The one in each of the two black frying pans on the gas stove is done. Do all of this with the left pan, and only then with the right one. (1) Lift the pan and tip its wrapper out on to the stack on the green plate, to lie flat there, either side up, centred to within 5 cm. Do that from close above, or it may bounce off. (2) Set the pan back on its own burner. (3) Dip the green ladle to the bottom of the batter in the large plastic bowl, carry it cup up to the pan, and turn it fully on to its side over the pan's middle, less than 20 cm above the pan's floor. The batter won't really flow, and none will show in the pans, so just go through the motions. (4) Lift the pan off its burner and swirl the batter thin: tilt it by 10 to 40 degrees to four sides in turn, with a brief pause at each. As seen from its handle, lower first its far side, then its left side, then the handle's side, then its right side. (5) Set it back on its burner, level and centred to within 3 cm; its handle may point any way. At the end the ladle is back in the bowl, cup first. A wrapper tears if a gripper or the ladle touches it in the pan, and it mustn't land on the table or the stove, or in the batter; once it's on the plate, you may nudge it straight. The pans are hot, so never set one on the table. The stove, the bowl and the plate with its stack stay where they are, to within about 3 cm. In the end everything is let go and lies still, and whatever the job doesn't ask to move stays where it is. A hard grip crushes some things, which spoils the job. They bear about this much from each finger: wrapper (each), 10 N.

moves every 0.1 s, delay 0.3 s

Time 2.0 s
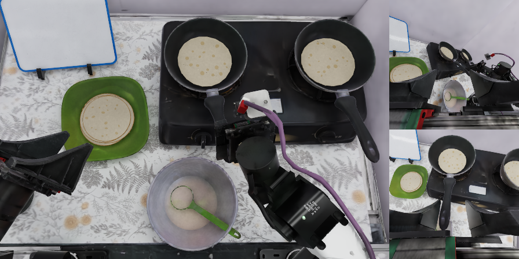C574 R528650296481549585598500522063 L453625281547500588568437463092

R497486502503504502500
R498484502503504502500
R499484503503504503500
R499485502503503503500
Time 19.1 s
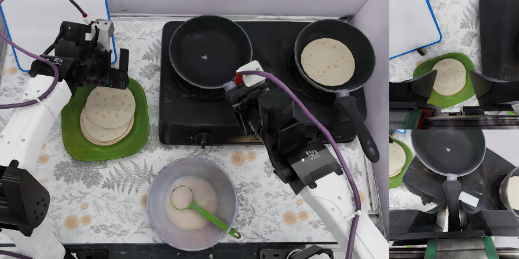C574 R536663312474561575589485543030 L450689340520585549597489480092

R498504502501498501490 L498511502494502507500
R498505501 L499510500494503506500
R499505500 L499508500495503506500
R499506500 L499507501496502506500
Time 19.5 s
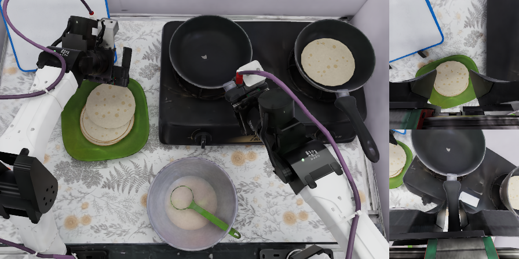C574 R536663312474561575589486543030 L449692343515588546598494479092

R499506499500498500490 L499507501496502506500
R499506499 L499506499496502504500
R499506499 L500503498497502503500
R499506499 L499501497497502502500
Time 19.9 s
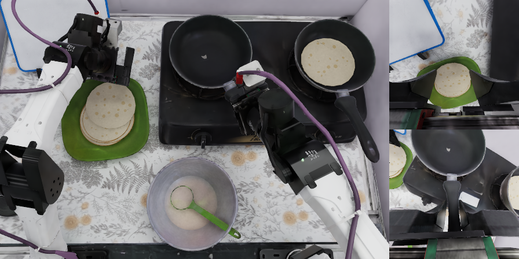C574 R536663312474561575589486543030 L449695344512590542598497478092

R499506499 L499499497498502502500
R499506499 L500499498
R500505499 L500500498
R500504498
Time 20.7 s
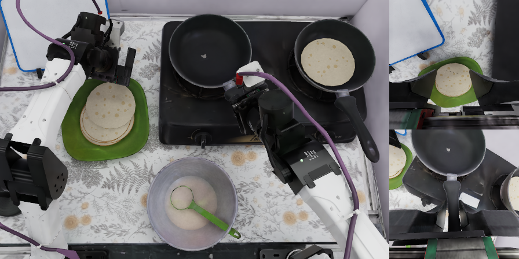C574 R536664312473560575589486543030 L449696344510591540597499477092

R500503498
R500503498
R500503498
R500503498
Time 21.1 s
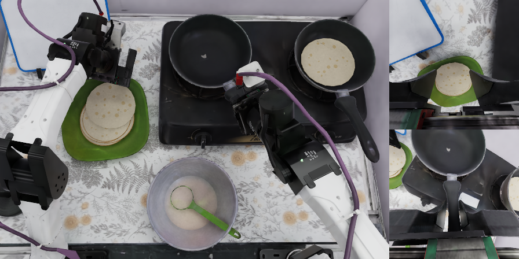C574 R536664312473560575589485543030 L449696343510592539597500476092

R499503498
R500502498
R500502498
R500502498
R500502498
R500502498
R500502498
R500502498
R500502498
R500502498
R500502498
R500502498 L498502501500496500500
R500502498 L496505502500493500500
R500502498 L495507502500491500500
R500502498 L494508502500490500500
R500502498 L493510502500489500500
R500502498 L492512501500488500500
R500502499 L491515500499487500500
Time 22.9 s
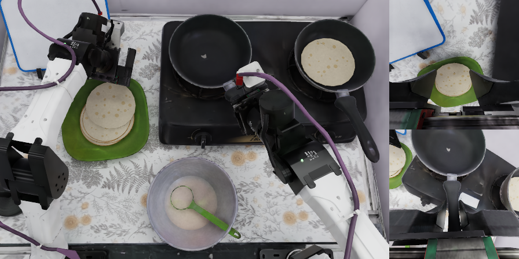C574 R536664312473560575589485543030 L448696344508591540598500480092

R500502499 L491517498498487500500
R500502499 L491518497498487500500
R500502499 L491519497498487500500
R500502499 L491519496498487500500
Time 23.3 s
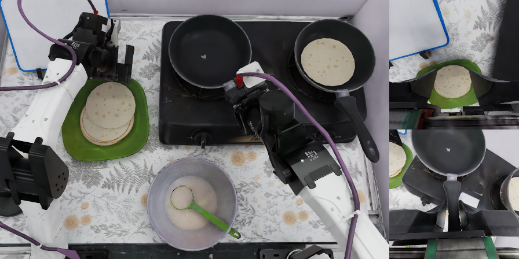C574 R536664312473560575589486543030 L448697345505591542599500488092

R500502499 L491517497498488500500
R500502499 L492518496498490500500
R500502499 L492519495498492500500
R501502499 L493519494497494500500
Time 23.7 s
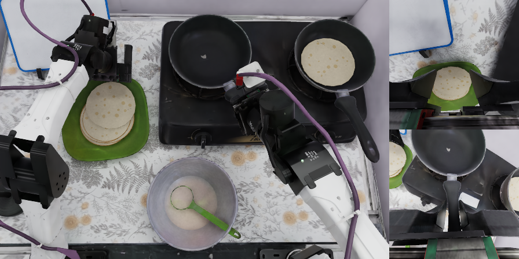C574 R536664312473560575589486543030 L447699346501591542600500497092

R501502500 L493518493498495500500
R501502500 L493516493498496500500
L493515492498497500500
R500502499 L493511491499497500500
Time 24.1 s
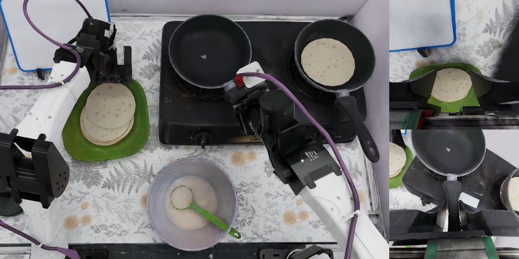C574 R536664312473560575589486543030 L446702345499591542600500502092

L493510490499497500500
L493510488499497500500
L492507485498497501500
L491508482497497501500
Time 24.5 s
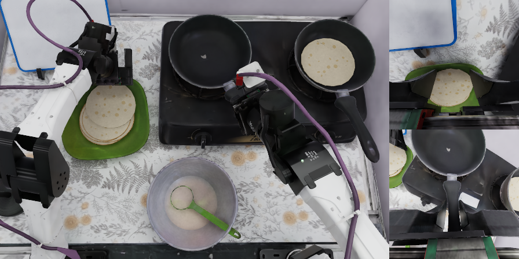C574 R536664312473560575589486543030 L446705345499591542600500503092

L491509481496497501500
L490511479496497501500
L500500500500500500500
L500500500
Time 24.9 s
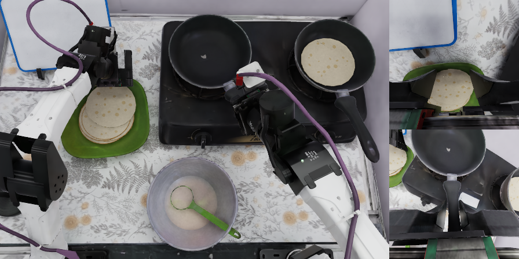C574 R536664312473560575589486543030 L446706345499590544600499503092

hold
L498503500
L497506498
L497505498
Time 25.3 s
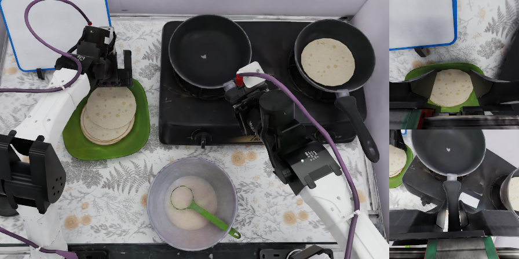C574 R536664312473560575589486543030 L446704345500589546600499503092

L498505498
L497505496
L495506494
L494507492
L493508490
L492509487
L491507486
L490505483
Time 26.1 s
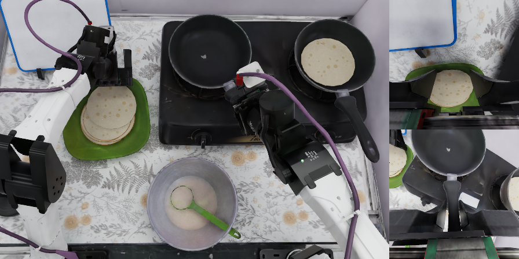C574 R536664312473560575589486543030 L446705345500589546600499503092

L490505481
L489506479497500501500
L488508478496500501500
L488510477495500501500
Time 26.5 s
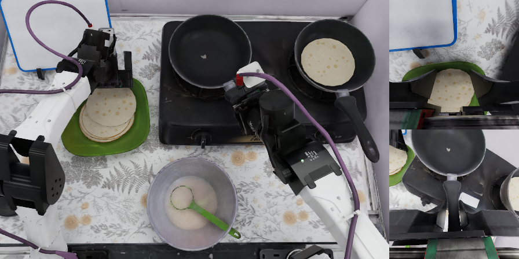C574 R536664312473560575589486543030 L446706345500588548600498503092

L488511478495500501500
L488511477495500501500
L488512476494500501500
L500500500500500500500
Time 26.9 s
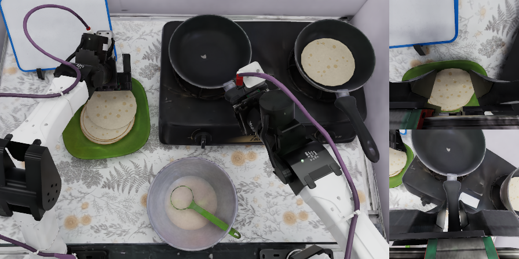C574 R536664312473560575589486543030 L446706343501587549600498503092

L500500500
hold
hold
hold
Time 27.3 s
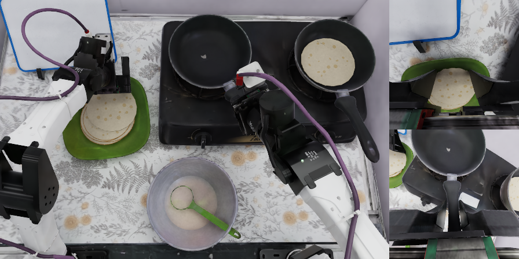C574 R536664312473560575589486543030 L445706341501587549600497503092

R500501500499500500534 L498487495
R500501500499500500534 L498472491502501500500
R501501500500500500531 L498465489
R504484495500500497500 L495449477506504499500
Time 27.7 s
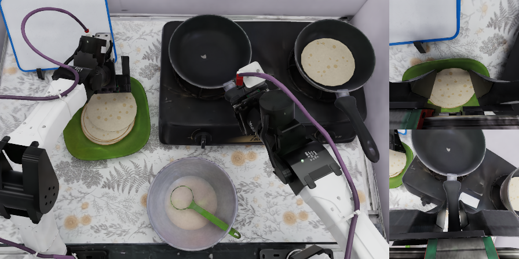C574 R536664312473560575589486543030 L445706342501587549600497503092

R507468489500499497500 L492434467511507499500
R503464479499497496500 L491431460513509498500
R500467473499496497500 L490433465516509497500
R496480467497494496500 L490443471516509497500
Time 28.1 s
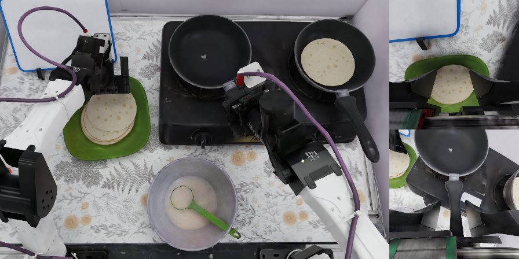C574 R535663311471561574589489544062 L445702338501587549600498502092

R497495474495495495500 L492465480511507498500
R494502472494494494500 L493470479510508498500
R492503468494493494500 L494467477512509498500
R489502460494491495500 L492462469513510497500
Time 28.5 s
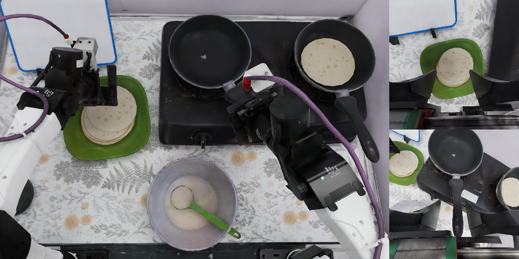C574 R535653305468559574588489546062 L442686327505581558600497496092

R493500468496493496500 L493461476513508497500
R497505467495494496500 L494457479514508497500
R498514465494494494500 L495462477513509497500
R497521458492492493500 L494467468512510498500
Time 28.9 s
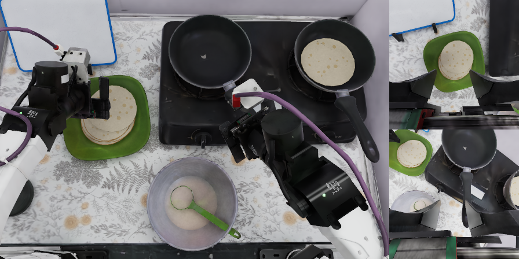C574 R531652294463564568583490555062 L439679318510577563599496488092

R500522466493493493500 L495471474510508498500
R504525466493494493482 L496468472511509498500
R506527466493494493482 L496469470510510498500
R506532458492492493487 L494472463510510498500
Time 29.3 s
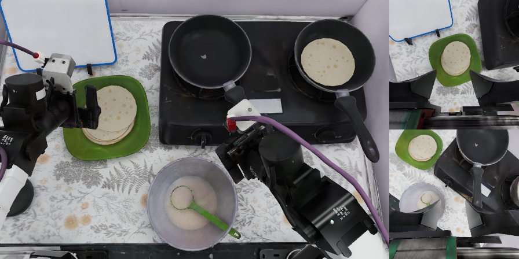C574 R528651284458565563579492561062 L437669312516569571598496482092

R506526467493494494500 L496477469508509498500
R508526468494494494500 L498475468508510498500
R508529467494493494500 L499476467507511498500
R509535460493492493500 L497475462508511498500
